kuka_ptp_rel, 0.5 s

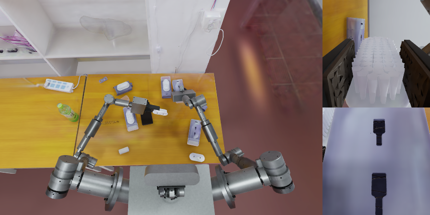R joints 128 -114 -88 -82 -11 67 19, 610 -105 84, 71 10 -70, 12 -99 -2, 75. L joints 59 99 -82 -80 -90 72 -19, 434 53 156, -12 -97 -23, 1 -24 97, 33. Camera -50 25 1248, 41 0 -91, -2 -100 -1

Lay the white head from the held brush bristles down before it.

R: PTP_REL {A1 11.38, A2 -1.38, A3 4.36, A4 20.93, A5 -14.44, A6 -3.33, A7 19.64}
R: GRIP(70.4)
L: PTP_REL {A1 -0.69, A2 5.75, A3 3.62, A4 2.39, A5 10.35, A6 -8.98, A7 -52.53}
L: GRIP(29.0)
